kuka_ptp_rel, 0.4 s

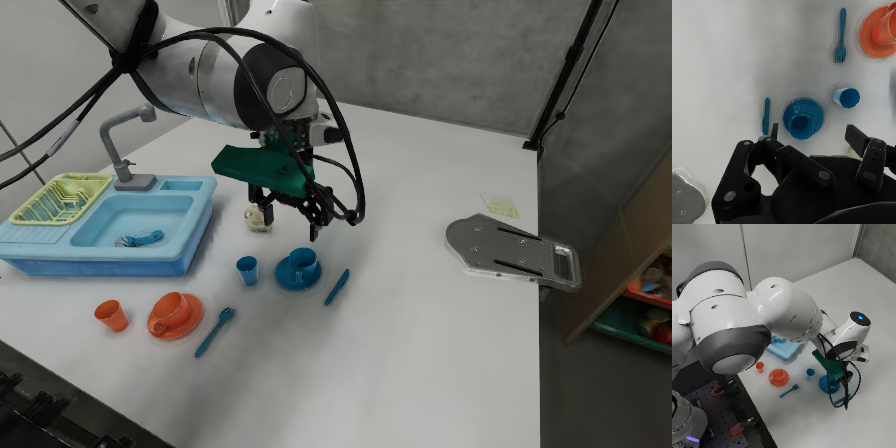R joints -24 35 12 -110 -13 138 -2, 582 -125 155, -10 1 -100, 1 100 1, 87. Camera 218 -364 564, 68 29 -67, 39 -92 1

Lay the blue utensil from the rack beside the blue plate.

PTP_REL {A1 0.38, A2 -9.01, A3 2.51, A4 -11.37, A5 2.45, A6 5.13, A7 1.89}
GRIP(87.4)
